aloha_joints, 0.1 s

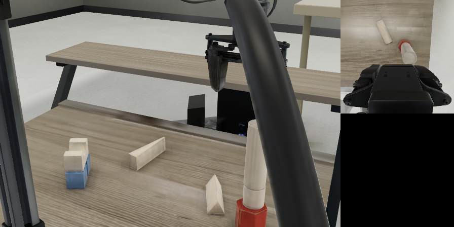R joints -15 -1 -1 1 91 -18, 288 -80 210, 0 1 -100, 2 -100 -1, 51. Camera -190 -231 378, 82 43 -39, 46 -89 0
[-0.268, -0.023, -0.015, 0.017, 1.589, -0.310, 0.99]

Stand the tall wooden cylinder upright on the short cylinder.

[-0.259, -0.042, -0.004, 0.012, 1.574, -0.292, 0.99]
